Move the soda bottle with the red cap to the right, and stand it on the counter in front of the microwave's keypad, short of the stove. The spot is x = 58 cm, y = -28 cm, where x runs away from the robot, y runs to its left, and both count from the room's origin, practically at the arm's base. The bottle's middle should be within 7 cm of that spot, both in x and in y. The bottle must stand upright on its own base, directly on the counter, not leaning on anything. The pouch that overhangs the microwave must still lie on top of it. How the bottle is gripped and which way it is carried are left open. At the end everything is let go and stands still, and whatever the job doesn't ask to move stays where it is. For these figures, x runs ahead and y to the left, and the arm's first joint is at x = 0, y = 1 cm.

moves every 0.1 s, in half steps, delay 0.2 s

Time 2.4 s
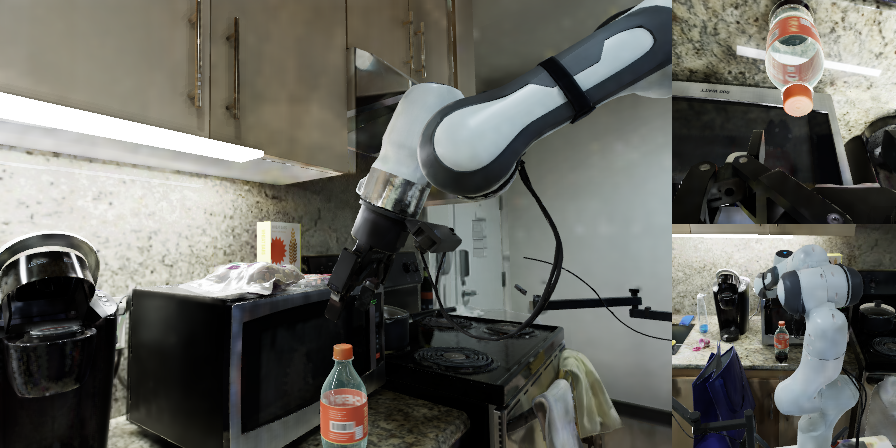C497 R501527395463591521449500414088e629446328

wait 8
R505522509
R506542518
R508546519
R506554523
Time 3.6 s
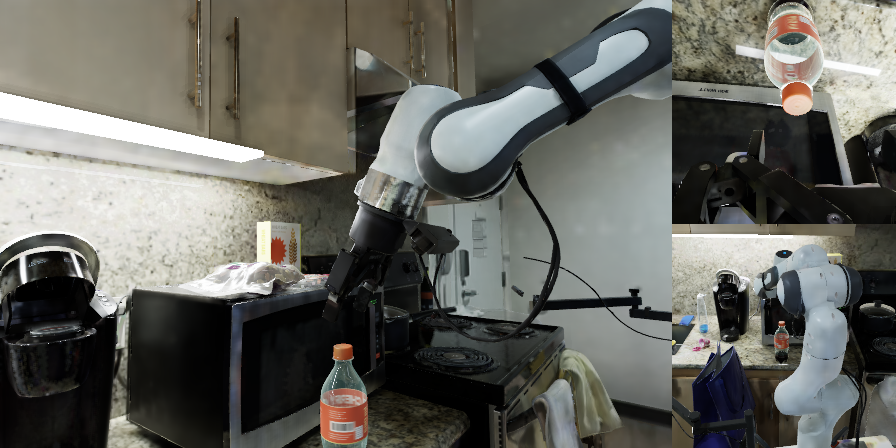C497 R500528395463591521449499414088e628446329

R502550522
R501546520
R499540518
R501534517
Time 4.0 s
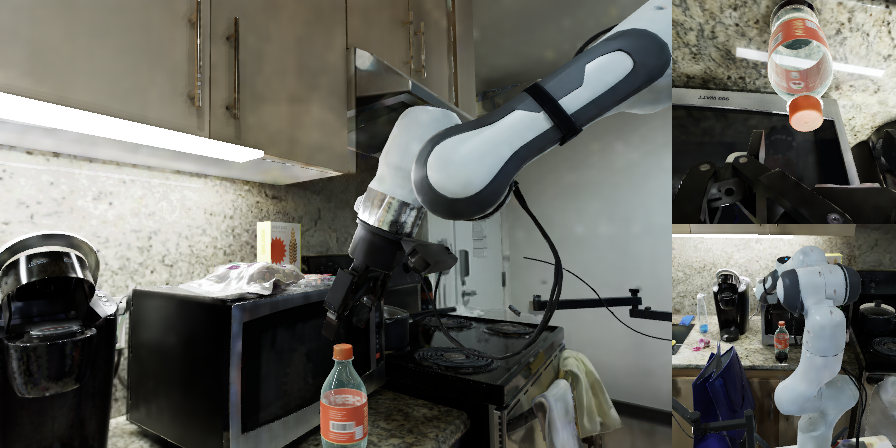C497 R500535397463591521449499414088e625447331

R501528514
R503526513
R503524513
R503522513
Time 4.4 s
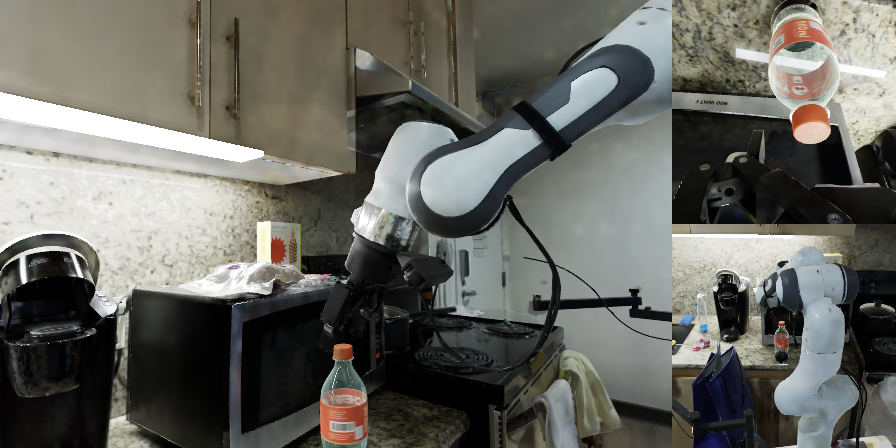C497 R499539398463591521449499414088e622447332

R504518512
R504516512
R506512511502498499460
R506510511502498499460
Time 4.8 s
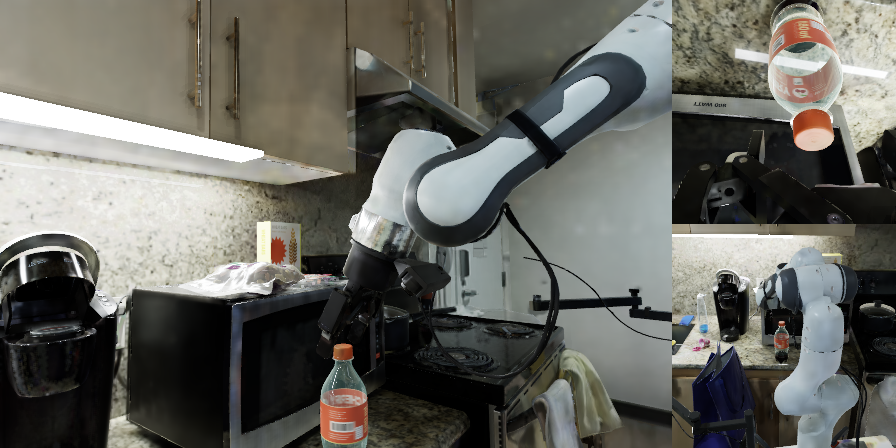C497 R498541399463591521449499414088e621447333

R507508509502498499460
R507506509502498499460
R507506509502498499460
R507506509502498499460
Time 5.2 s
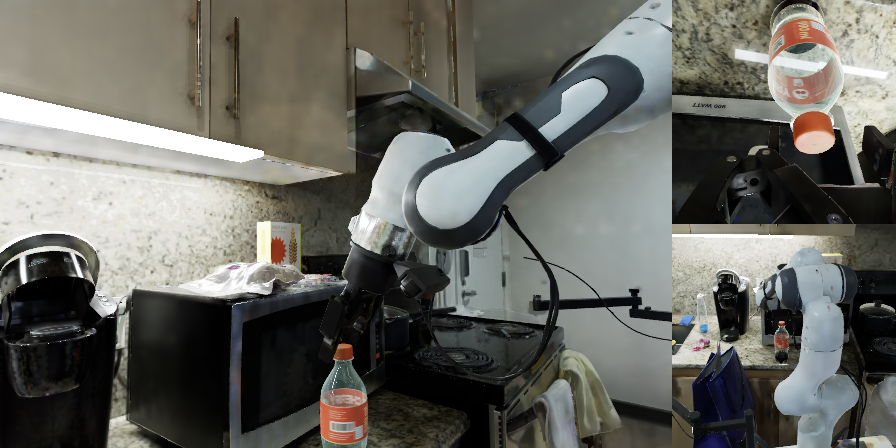C497 R498542399463591521449499414055e621447333

R507506509502498499460
R505506506502498499465
R504506502502498499470
R503504500500500500470
